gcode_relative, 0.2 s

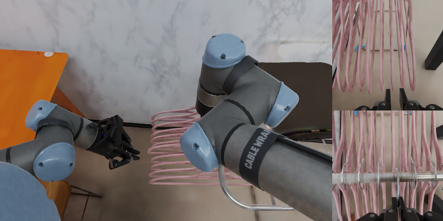R 425 -53 129, 0 -1 -100, -100 -7 0, 6. L 360 152 44, 5 -64 -77, -100 -7 0, 16. Camera 74 30 761, 54 5 -84, 8 -100 0

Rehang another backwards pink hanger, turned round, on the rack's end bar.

T1 G91 G1 X-0.1 Y-2.1 Z-9.1 A0.0 B0.0 C0.0 S0.2
T2 G91 G1 X-6.6 Y-18.2 Z-7.8
